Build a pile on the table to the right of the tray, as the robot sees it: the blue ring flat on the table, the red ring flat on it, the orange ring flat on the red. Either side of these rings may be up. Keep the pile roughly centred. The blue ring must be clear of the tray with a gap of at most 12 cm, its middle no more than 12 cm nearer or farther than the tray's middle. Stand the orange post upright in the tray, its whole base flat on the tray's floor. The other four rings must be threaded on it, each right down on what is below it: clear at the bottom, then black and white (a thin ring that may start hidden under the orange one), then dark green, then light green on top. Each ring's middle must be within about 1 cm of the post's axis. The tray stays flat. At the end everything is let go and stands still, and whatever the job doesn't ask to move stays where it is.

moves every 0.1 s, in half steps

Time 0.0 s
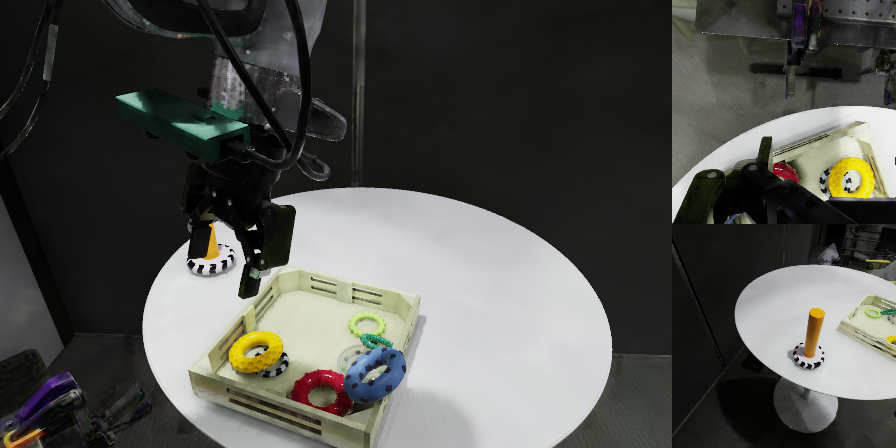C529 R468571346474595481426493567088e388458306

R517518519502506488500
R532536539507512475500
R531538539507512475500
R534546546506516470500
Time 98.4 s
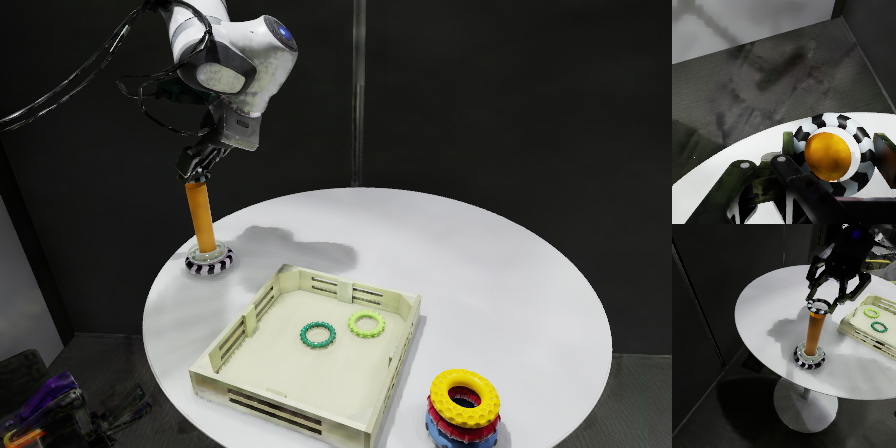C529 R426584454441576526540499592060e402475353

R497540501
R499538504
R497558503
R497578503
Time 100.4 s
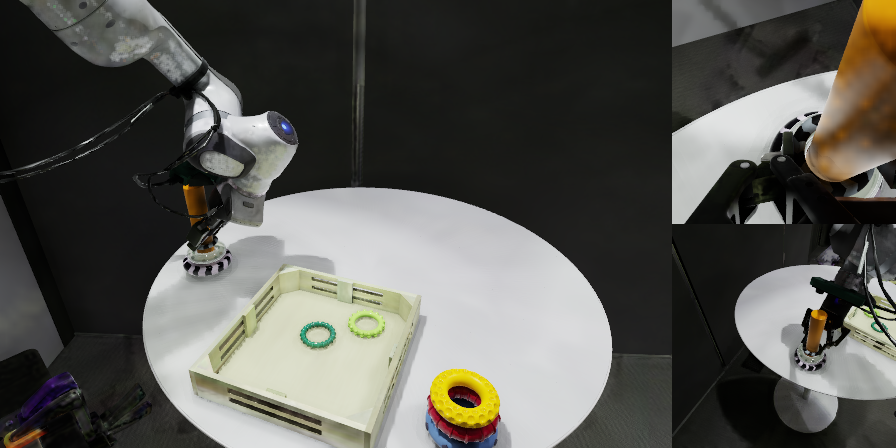C529 R426621453442577525539500592060e407490367

R503514514503498503516
R503510514504498501516
R503506514506498502510
R502504511
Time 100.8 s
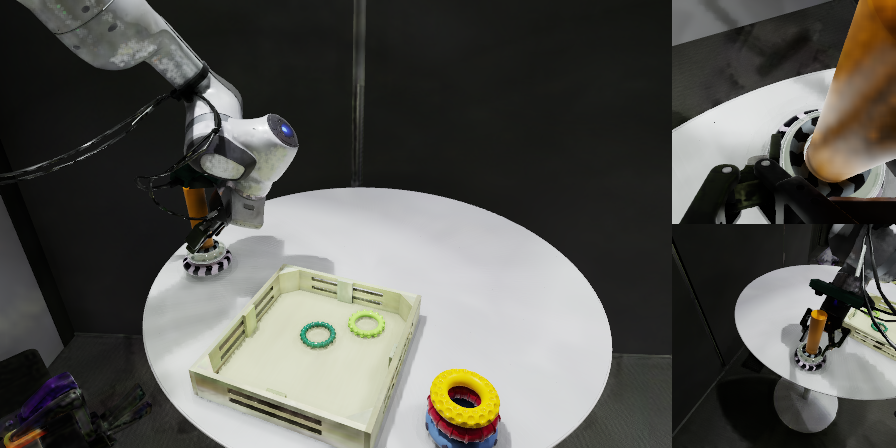C529 R426622453442577525539500592076e407491368

R502504511
R502504511
R503504510
R504504508
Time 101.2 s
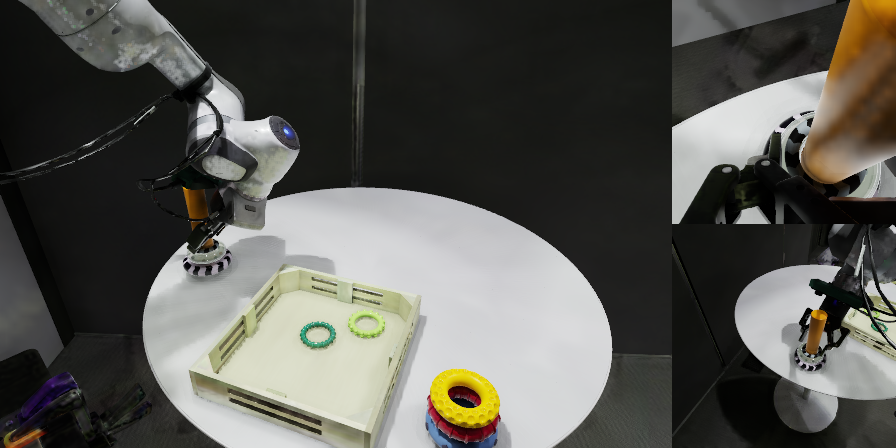C529 R426622454441576526539499592076e408491368

R502504505
hold
hold
hold
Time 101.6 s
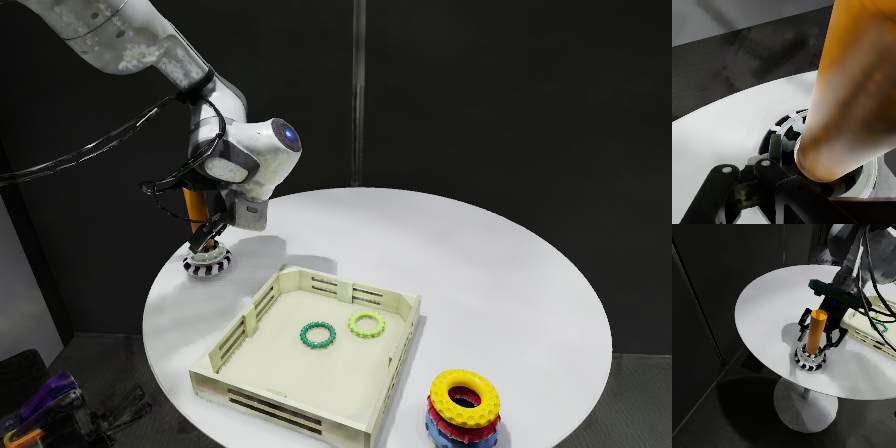C529 R426623454441576526539498592076e409492368

R498498499
R499498497
R499498497
R499498497
R499498497
R499498497
R499498497
R499498497
R499498497
R499498497
R499498497
R499498497
R499498497
R499498497
R499498497
R499498497
R524464485
R552428474
R572420460498500499512
R579424448498498499512
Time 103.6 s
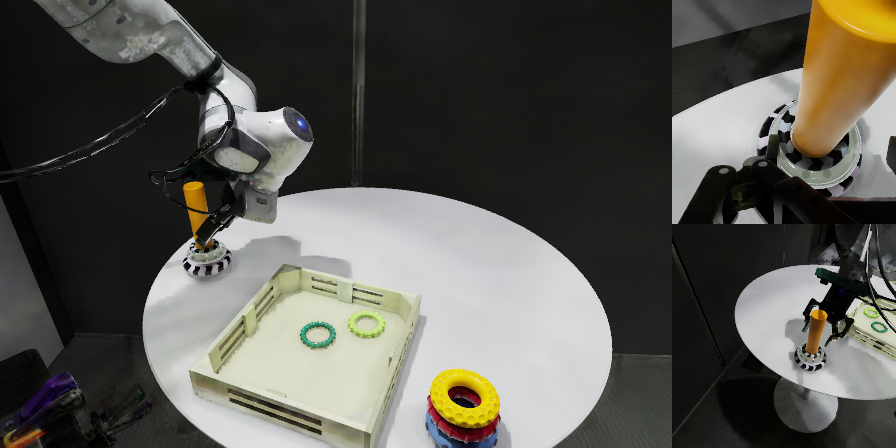C529 R433616452441576527539497592083e410489366

R572442443496498501509
R566470435
R564490430494498498500
R563502427494496498500
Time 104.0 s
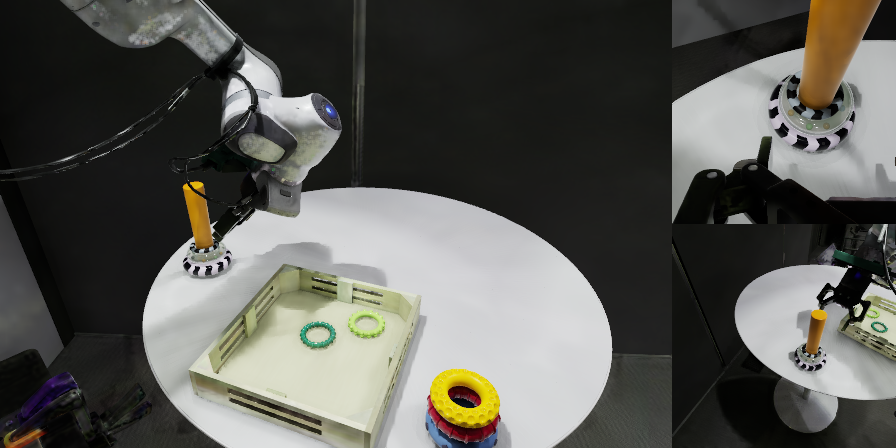C529 R444610444440575528540498591088e413487361

R562506423
R563508421
R563508421
R565512421
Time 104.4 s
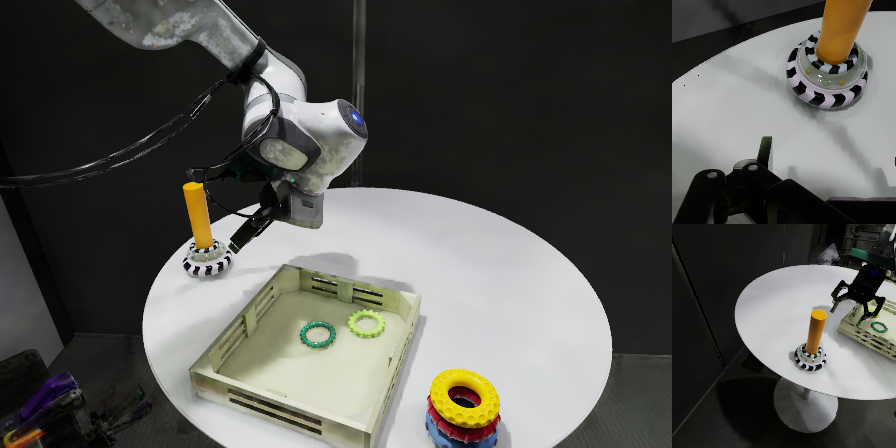C529 R454610434441576527540499591088e417486359

R565514421
R564516423
R566520424496494499500
R568522425496494499500
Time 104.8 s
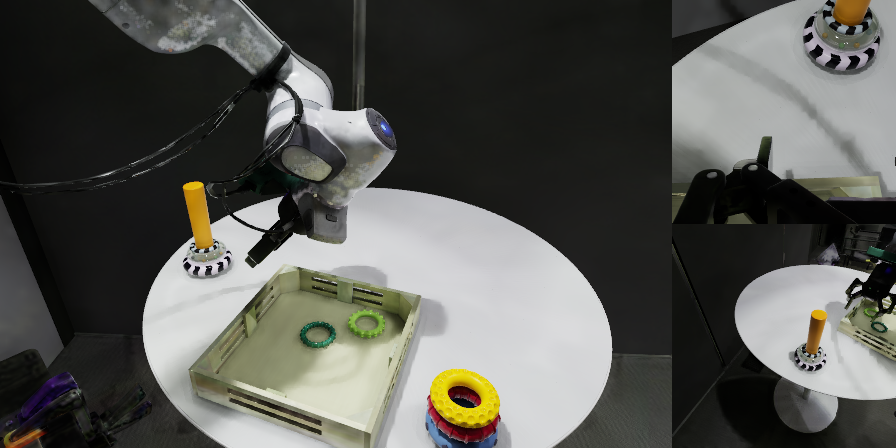C529 R464611424441576528541498591088e422487356

R569522427496494499500
R570522430496494499500
R574522431496494499500
R573522433496494499500
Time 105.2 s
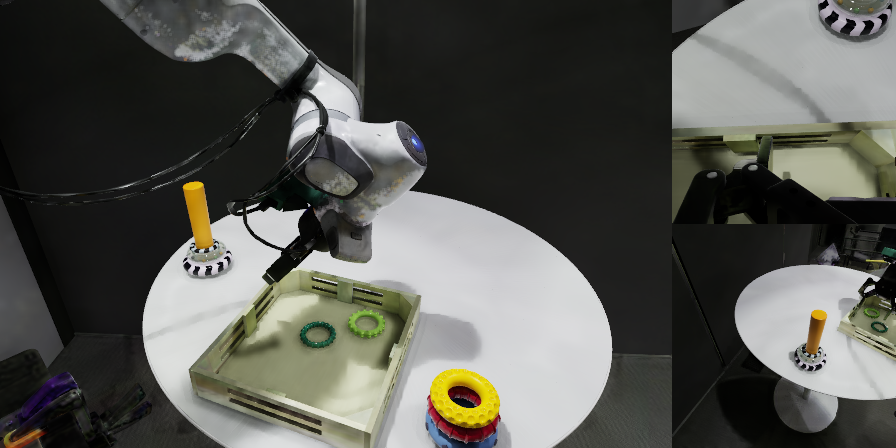C529 R473612413441576528541498591088e426488354

R576526432496492499500
R573528433496492499500
R569528438496492499500
R556526450496492499500
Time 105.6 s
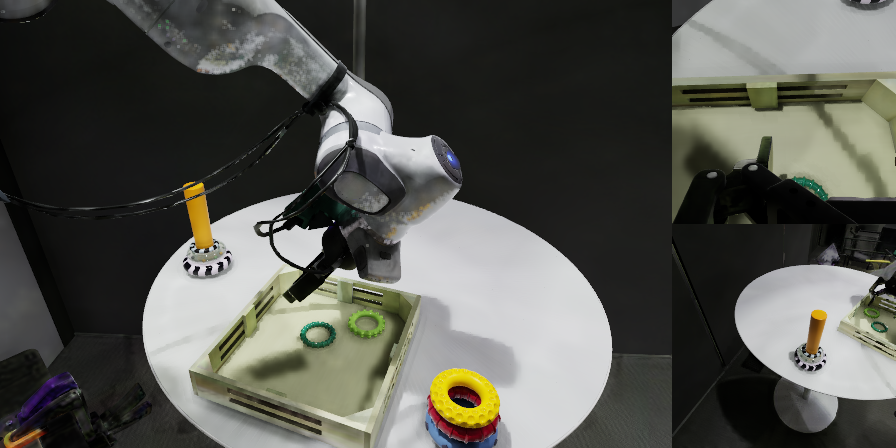C529 R483614404441576529542498591088e431491352

R544530461496492499500
R535534468496492499500
R529536472494492500500
R526534475494492500500
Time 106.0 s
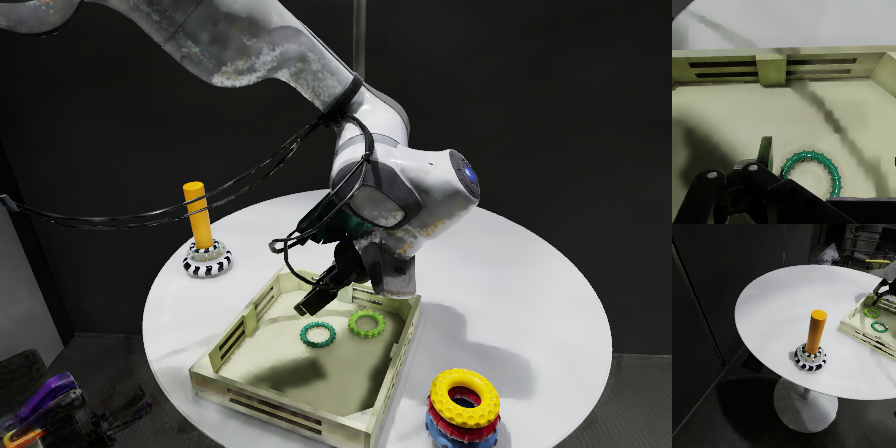C529 R487617400441576528541498591088e435494351

R525530477496492501500
R525526479496492499500
R523524478496494499500
R522524480496494499500
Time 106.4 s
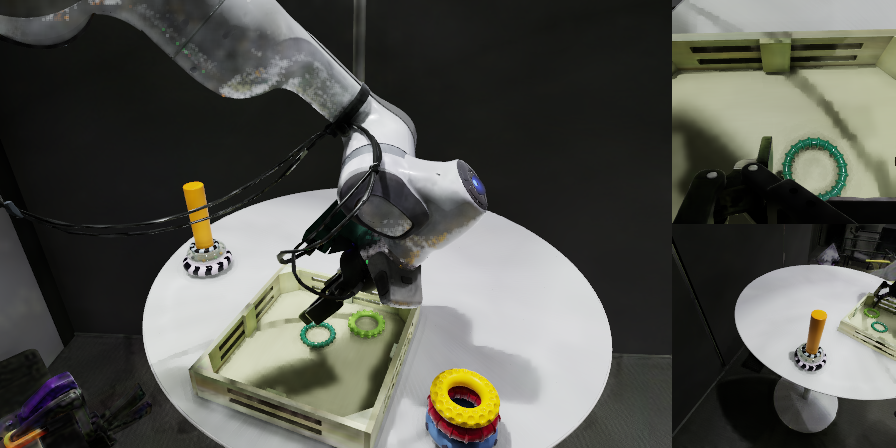C529 R489620398441576528541498591088e436496351

R520524480496494499500
R519520483496494499500
R516516486496494499500
R513514488496494499500
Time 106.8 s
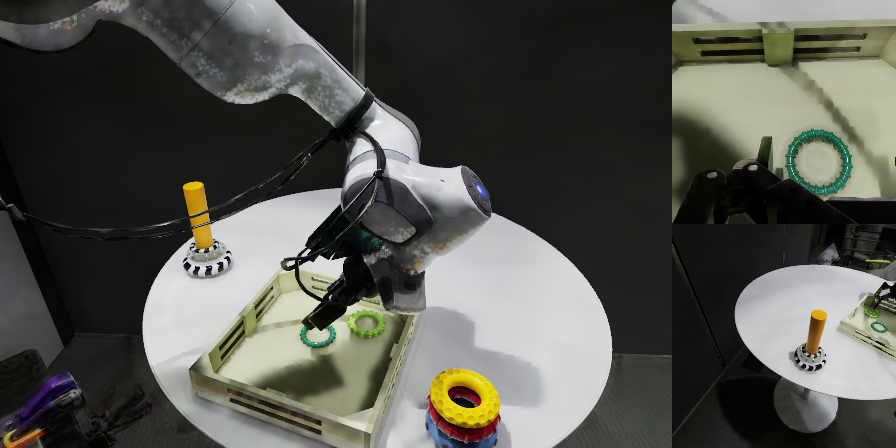C529 R490621397441576528541498591088e437497351

R512512490496492499500
R510510491496492499500
R510510491496494499500
R509510493
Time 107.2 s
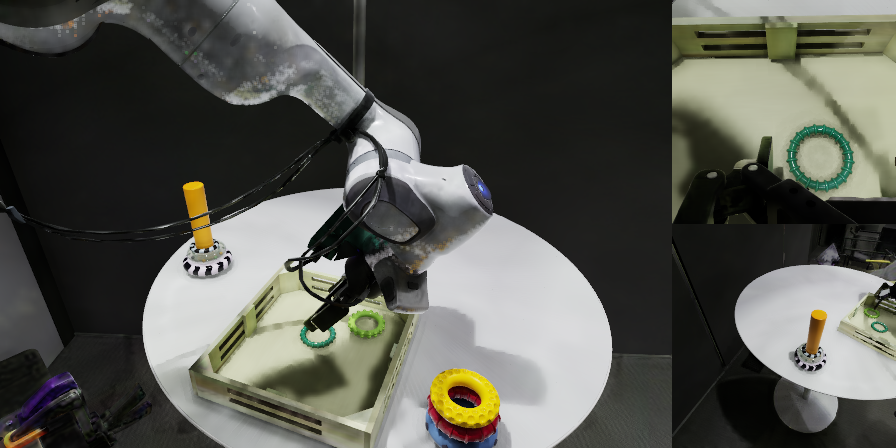C529 R490622396441576526540499592088e438498352

R506508496
R503504499
hold
hold
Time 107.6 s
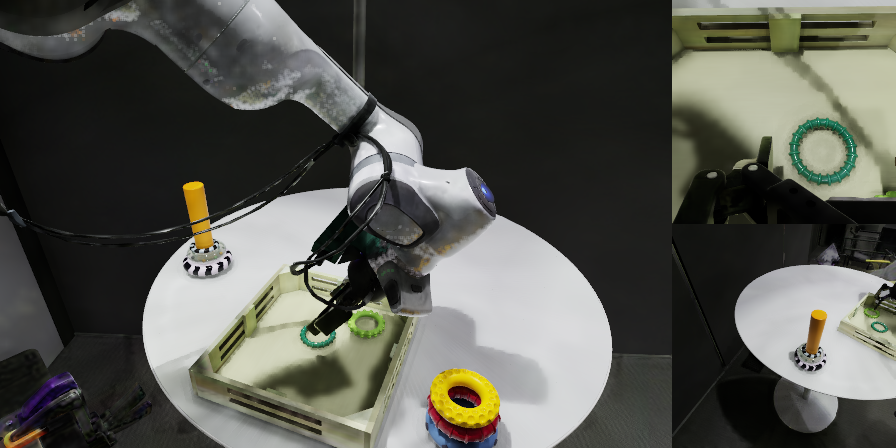C529 R491623396441576525539500592088e439499352

R497496501
hold
hold
hold
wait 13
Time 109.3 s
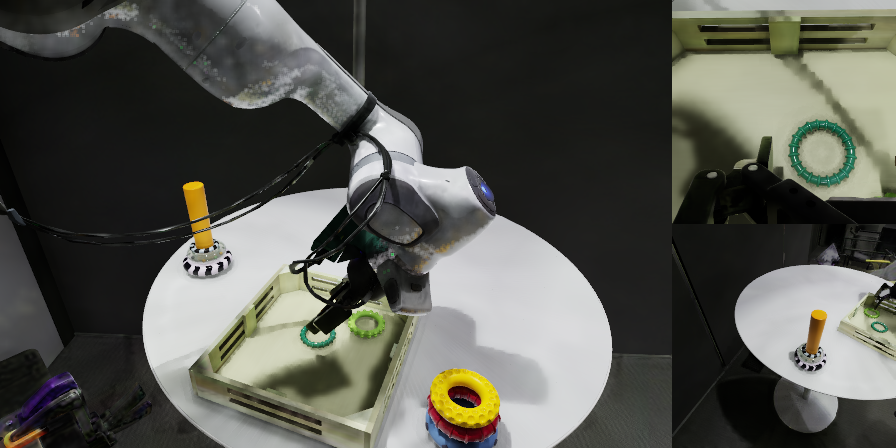C529 R491623396441576525539500592088e439499351

hold
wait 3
R497522503
R494536506
R491548507
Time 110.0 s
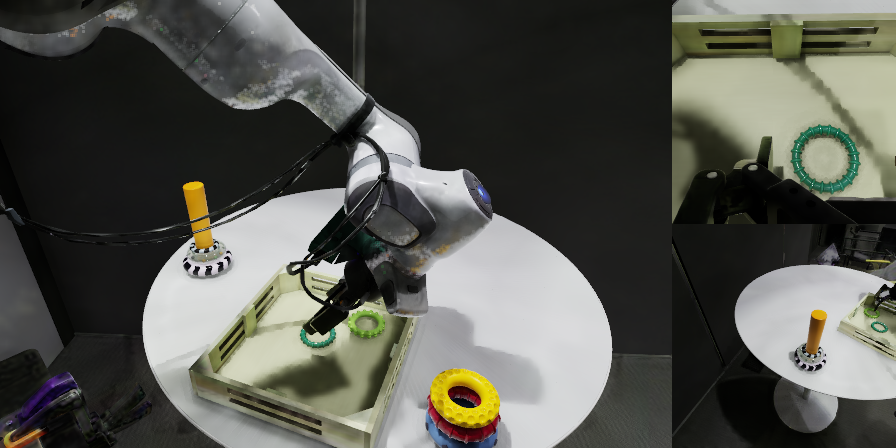C529 R489623396440576525539500592088e439499352

R495554507
R502556507
R506550506
R508546507
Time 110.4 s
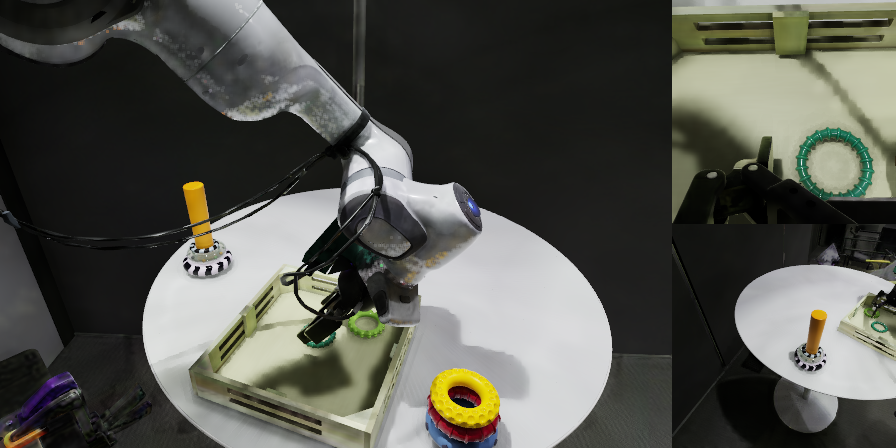C529 R487628396439576524538502592088e439501352

R510540508
R512538509
R514534509
R514532509
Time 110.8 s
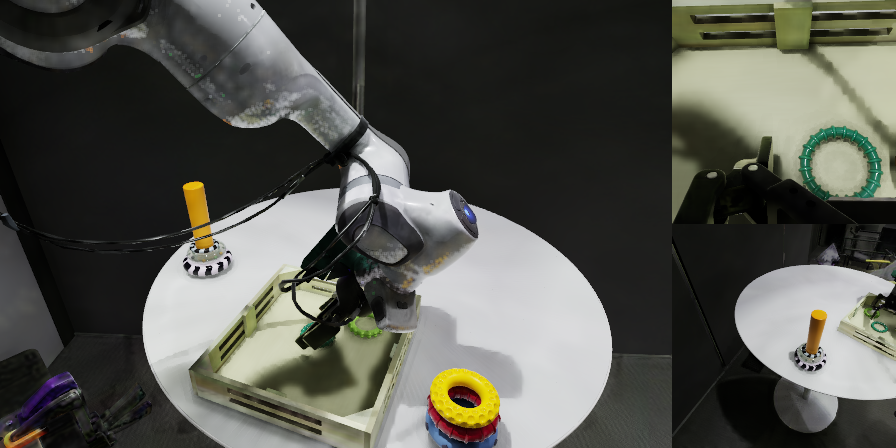C529 R486631396439576523538502592088e439502353

R513530511505500498500
R515528512505500498500
R515526512506500496500
R517524511506500496500
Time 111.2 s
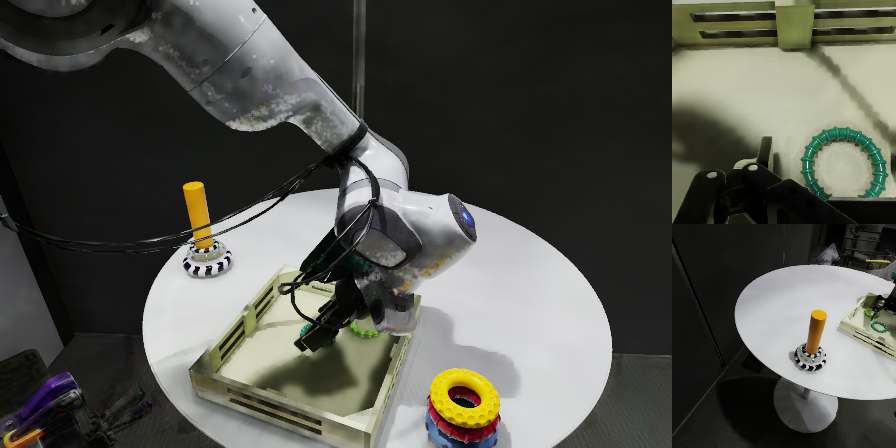C529 R486632396439576523538503592088e440503353

R519522511506500496500
R517522511506502496500
R517522511506502496500
R515520512505502498460
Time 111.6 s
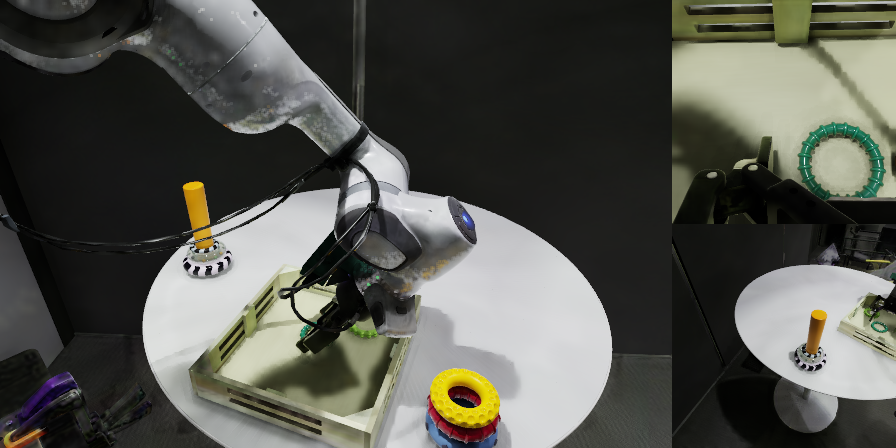C529 R487633396440576524538501592086e440503353

R512514509503500499460
R511508506501500498460
R507502505501500498460
R502502501500500500460
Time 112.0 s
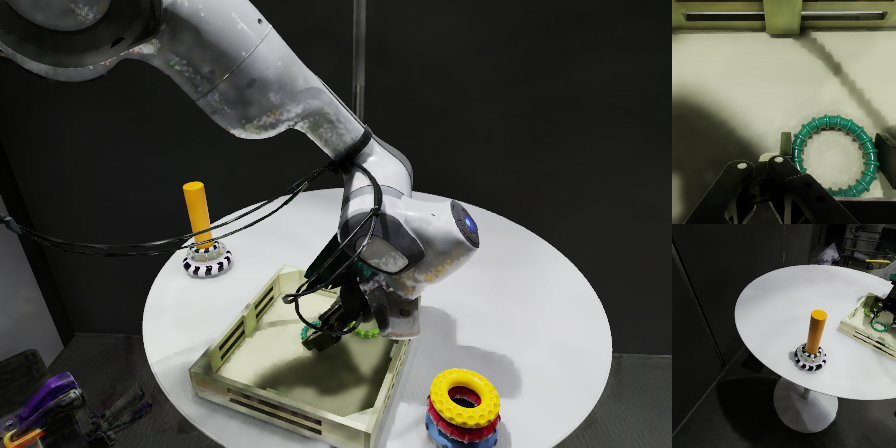C529 R488635397441576525538499592062e441505354

R499502497500500500460
R497502497500500500460
R497502497499500502460
R497502497
R497502497
R497502497
R496502499
R497502497
R497502497
R497502497
R497502497
R497502497
R497502497
R497502497
R497502497
R497458497
R497412497
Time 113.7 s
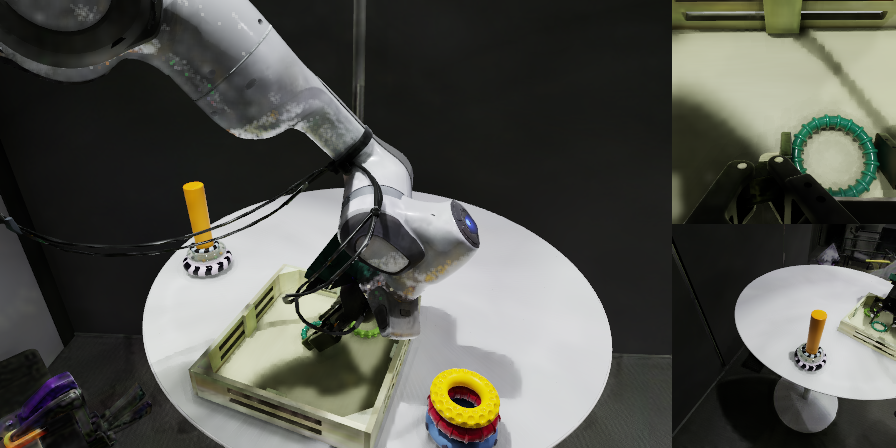C529 R489634397441576526539499592062e440504353

R480374514499514502490
R461344531497526501490
R454370526497524501490
R424380538497530503490
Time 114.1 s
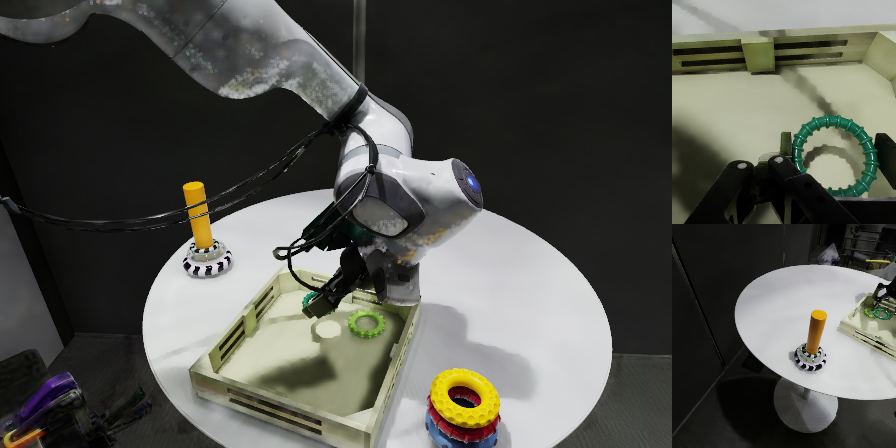C529 R489619402443576531546498589062e435495351

R405394551497538503490
R389398564497544501490
R379396571497548501490
R372392573497548501490
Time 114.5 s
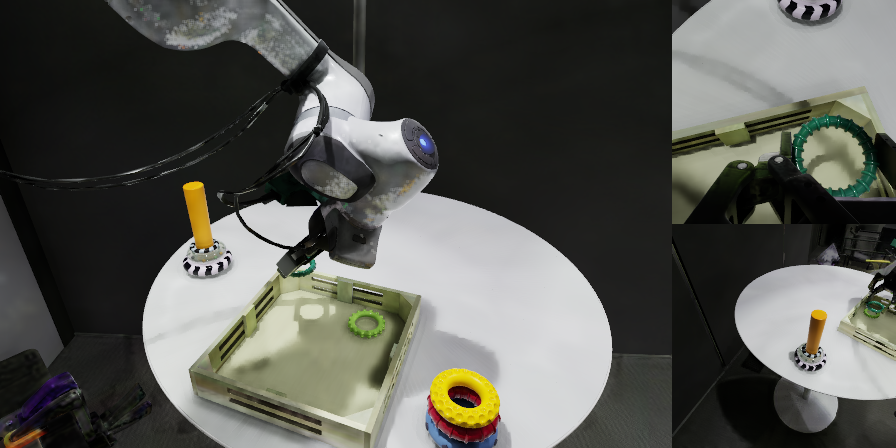C529 R478607414450576542562498578062e424483348

R399414544497536501490
R400414542497536501490
R400414547497540503490
R389408560499546504490
